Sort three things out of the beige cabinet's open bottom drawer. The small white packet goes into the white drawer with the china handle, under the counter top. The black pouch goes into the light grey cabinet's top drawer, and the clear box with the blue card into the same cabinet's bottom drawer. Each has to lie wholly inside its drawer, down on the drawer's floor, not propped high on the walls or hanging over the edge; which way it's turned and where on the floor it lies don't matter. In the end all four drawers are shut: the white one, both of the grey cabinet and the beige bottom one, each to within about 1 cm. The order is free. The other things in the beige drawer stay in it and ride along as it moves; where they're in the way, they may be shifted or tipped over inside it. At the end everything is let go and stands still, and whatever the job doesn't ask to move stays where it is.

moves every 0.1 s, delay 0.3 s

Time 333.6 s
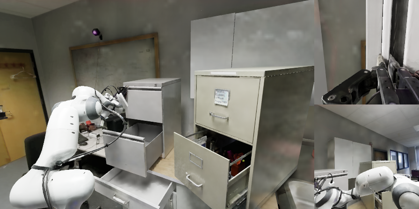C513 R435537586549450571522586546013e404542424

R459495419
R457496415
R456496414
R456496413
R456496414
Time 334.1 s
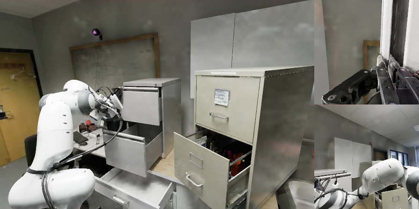C513 R427537571549450571523586545013e402530412

R457496415
R458497417
R461497424
R465498431
R471498442
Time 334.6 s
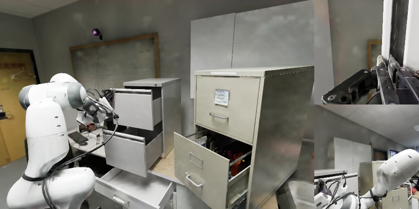C513 R416537550549450571523586545013e401520396

R475499452
R482499464
R487499474
R490499481
R492499484
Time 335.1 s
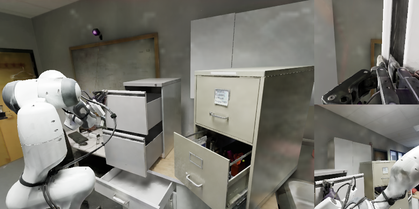C513 R406536532549450571523586545013e403515382

R492499485
R492499485
R493499486
R494499489
R496499493
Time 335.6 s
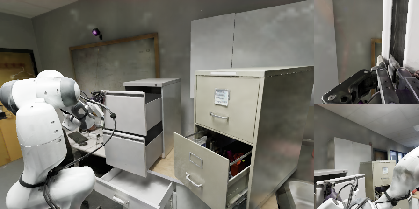C513 R405536529549450571522586545013e403515379

R498499495
R499499498
hold
hold
hold
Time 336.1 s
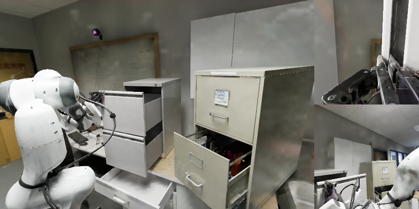C513 R403536526550450571523587545013e403514377

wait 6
R501501501500500499514
R501503501500500499511
R499505499500500499519
R501508497500500500512
R503511494500500501518
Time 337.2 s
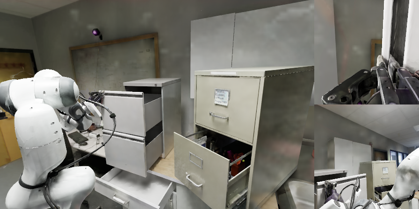C513 R403536526550450571524587544016e403514377

R504512490500500502511
R502512484500500502510
R501512479
R505512472499502504500
R511510468499503505500
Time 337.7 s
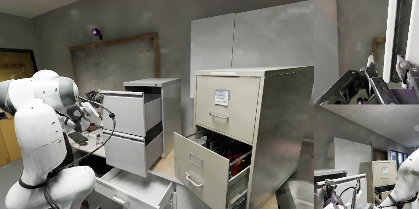C513 R399537523548449571526586544041e403514376

R527511466499506509500
R542512465499509511500
R558514461498513515500
R567515458498515517500
R572516455498516519506
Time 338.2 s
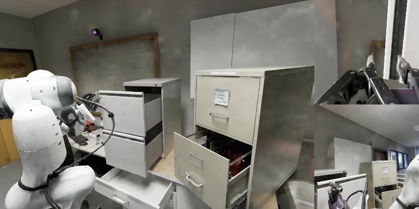C513 R399540513553451569524587543042e404513371

R575516454499516519506
R577516453499517519506
R577516452499517520500
R577516452499517520500
R576516453499517520500
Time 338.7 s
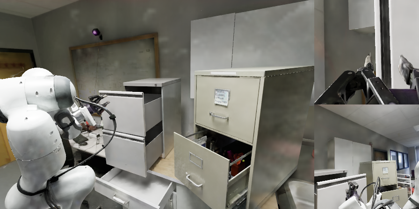C513 R420545498575466557514592536048e409513360

R575517453499517520500
R574517454499517521500
R574518456500516523506e509509463
R573519457501515524506e507510464
R574518458502515525506
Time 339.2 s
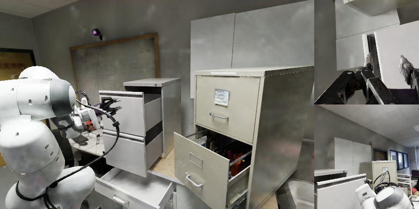C513 R446550479592486537501595532049e415514348

R573519458503516525500
R573519459504516527500
R572518461505516528500
R573516464507516530500
R574515466508516531500
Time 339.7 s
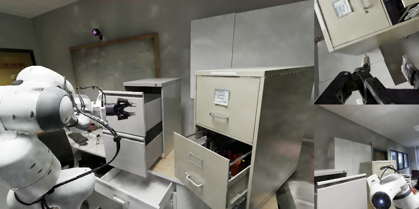C513 R471556462598513516483593533057e419517337

R573515468510516531500e502502495
R573514470511517531500e501500501
R571513472512517531500
R570512475512517531500
R569512478513517530500
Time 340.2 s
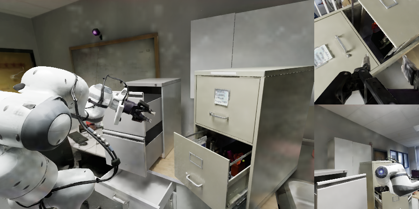C513 R495564446588548498457580543057e423520330

R569511481513518529500
R568509483512518528500
R567507485512518527500e512487547
R564504488511517524500e511486553
R562501488509517520500
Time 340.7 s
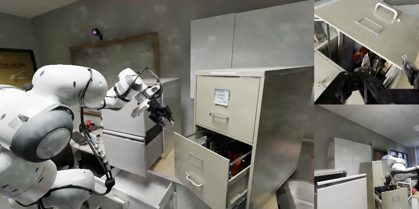C513 R516572434558581494438550561057e427521331

R559498488507516517500
R557496488506516515500
R553494487504515512500
R543488487501513506500
R539483485500512505500
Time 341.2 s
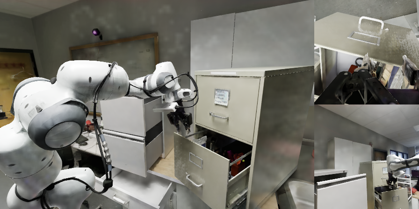C513 R532580429524597501435515574057e433519342

R531480486499511502500
R529482485500510503500
R528484484502510504500
R524484486503509502500
R521486488503509501500
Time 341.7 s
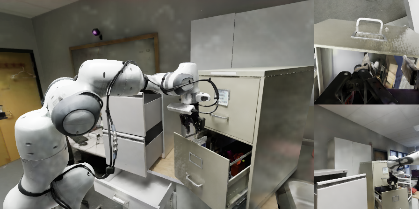C513 R543583427509600503439503579057e439519356

R518486489502508499500
R516486490501508498500
R516485490500508497500
R516485489500508497500
R514487490500508497500
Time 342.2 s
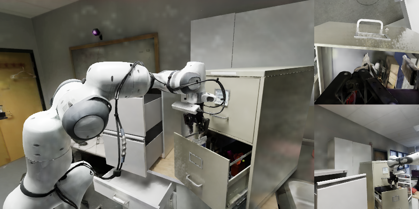C513 R545583426503600504440499580057e444521356

R510492492499506497500
R505497496499503498500
hold
hold
hold
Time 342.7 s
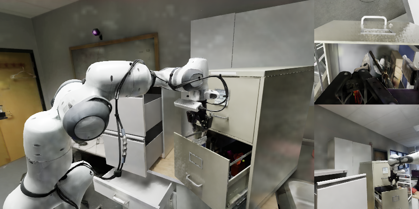C513 R549579424506600504446500584057e445522356

hold
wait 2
R501511500499500502500
R502520500498500504500
R503532500497500505500
R505540501497500506500
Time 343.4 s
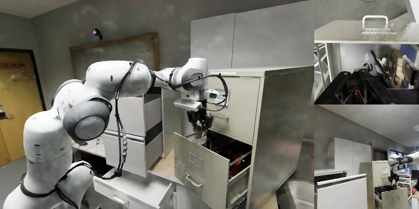C513 R549579423507600504446501584057e446522356

R504543501499500505500
R503543501500500504500
R499535499
R497527497
R492516494
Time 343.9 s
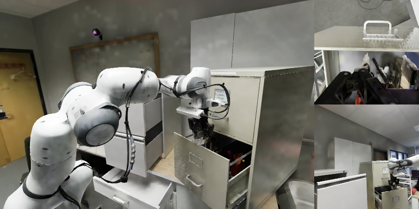C513 R550590423501600499446501584057e451525355

R489508490
R483503485
R477502481
R469503476
R463504471496501502500
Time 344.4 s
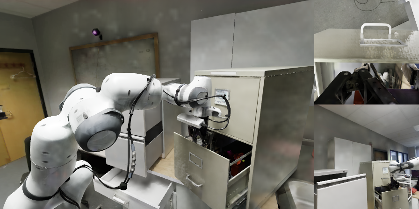C513 R549599423500600502445498584057e452526352

R460506470495500502500
R461509469494500503500
R462513469493500503500
R463516470494500504500
R460517468495500505500
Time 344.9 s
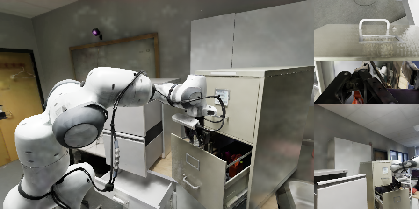C513 R544596420504600506446497584057e443522349

R456518466497500505500
R450518462497500505500
R445519459498500505500
R440519456499500506500
R436519454499500507500
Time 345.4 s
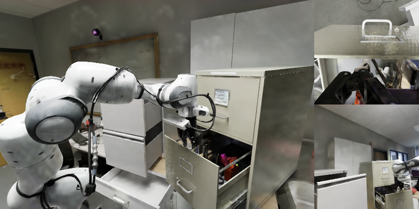C513 R534595414505600501446502584057e432518345

R433520452499500507500
R432520451498500507500
R431520451498500506500e457524444
R431521452498500506500e454526448
R431521452498500506500
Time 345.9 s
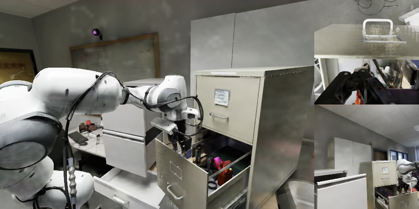C513 R520595405506600502446502584057e423522328

R432521452497500506500
R432521452497500506500
R432522453497500506500
R433522454497500505500
R434522455497500505500
